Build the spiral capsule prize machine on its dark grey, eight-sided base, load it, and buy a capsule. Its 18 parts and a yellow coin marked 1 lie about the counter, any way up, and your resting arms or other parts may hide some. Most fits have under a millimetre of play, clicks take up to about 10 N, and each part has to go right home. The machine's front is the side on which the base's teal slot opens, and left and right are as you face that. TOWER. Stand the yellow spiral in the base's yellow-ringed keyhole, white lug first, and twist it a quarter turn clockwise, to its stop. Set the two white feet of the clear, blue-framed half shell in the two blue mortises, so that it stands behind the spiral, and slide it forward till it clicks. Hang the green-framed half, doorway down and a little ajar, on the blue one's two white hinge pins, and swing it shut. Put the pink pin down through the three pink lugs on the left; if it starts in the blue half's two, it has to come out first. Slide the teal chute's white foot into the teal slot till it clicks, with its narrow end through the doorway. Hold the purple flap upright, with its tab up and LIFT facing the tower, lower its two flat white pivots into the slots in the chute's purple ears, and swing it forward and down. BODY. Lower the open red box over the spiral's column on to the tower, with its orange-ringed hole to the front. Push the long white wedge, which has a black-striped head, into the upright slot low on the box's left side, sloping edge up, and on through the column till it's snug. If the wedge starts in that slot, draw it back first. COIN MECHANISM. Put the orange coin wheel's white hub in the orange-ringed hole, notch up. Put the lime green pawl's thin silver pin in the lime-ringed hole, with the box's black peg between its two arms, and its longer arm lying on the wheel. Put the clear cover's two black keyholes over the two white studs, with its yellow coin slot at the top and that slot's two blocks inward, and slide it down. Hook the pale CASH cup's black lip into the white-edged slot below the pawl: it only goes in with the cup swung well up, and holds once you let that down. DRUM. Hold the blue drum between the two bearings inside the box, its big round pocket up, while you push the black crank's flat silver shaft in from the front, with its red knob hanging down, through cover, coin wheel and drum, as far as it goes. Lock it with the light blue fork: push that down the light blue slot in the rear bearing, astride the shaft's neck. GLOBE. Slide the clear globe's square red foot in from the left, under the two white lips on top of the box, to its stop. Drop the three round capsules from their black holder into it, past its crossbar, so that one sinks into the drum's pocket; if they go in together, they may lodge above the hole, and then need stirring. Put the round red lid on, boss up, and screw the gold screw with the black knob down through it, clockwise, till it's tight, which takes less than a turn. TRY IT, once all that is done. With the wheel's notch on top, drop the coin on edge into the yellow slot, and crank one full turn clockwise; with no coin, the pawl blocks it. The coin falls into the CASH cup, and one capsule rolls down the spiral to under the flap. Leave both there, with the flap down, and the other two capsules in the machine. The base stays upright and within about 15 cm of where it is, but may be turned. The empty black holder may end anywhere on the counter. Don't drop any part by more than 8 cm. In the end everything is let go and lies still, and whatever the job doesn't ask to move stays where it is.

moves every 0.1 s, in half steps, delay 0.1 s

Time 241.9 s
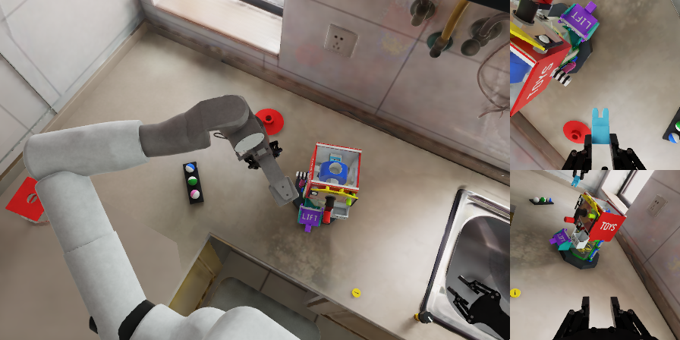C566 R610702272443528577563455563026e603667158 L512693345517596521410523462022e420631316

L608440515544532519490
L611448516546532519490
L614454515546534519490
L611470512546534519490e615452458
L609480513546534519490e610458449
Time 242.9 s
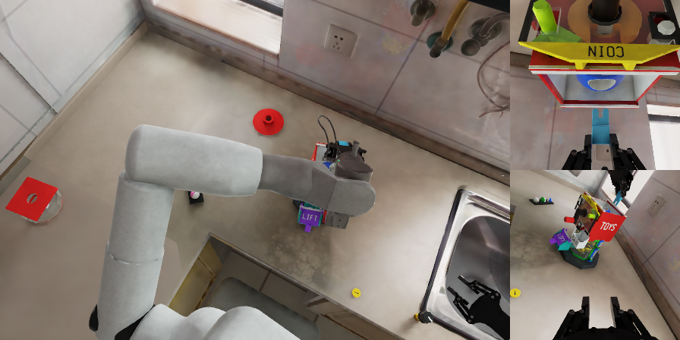C566 R610702272443528577563455563026e603667158 L552686352515571569402504518022e463615306

hold
L502494499
L503496497
L503496497
L503498497
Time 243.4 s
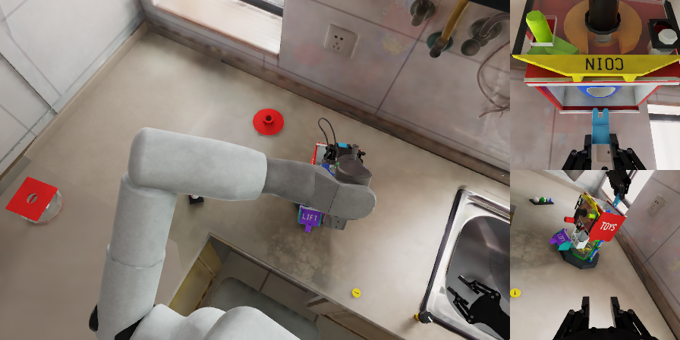C566 R610702272443528577563455563026e603667158 L552687352515570570402502518022e465613304

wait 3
L500510500
L500520500
L498528501502500499490
L497530503
L496532501
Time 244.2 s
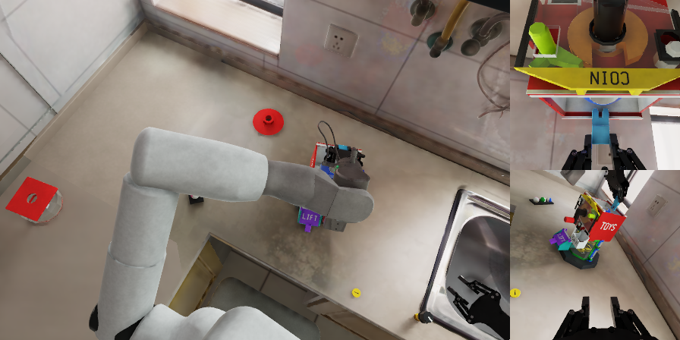C566 R610702272443528577563455563026e603667158 L553690352516569570402503519021e465614305

L497530503
L499520503
L497508503
L499502503
hold
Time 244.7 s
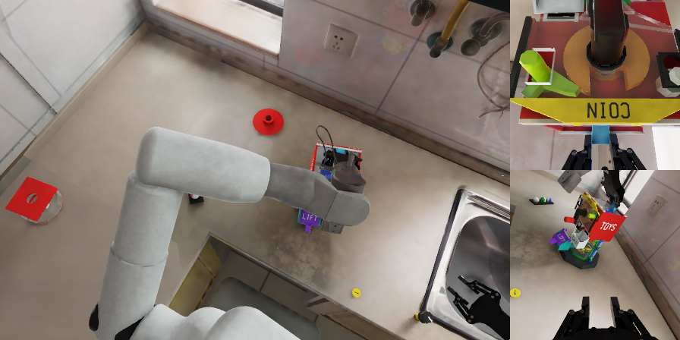C566 R610702272443528577563455563026e603667158 L552695352516569571402503519021e466616305

hold
hold
L498502501
L496502501
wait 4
L500504500
L500506500
L500506500
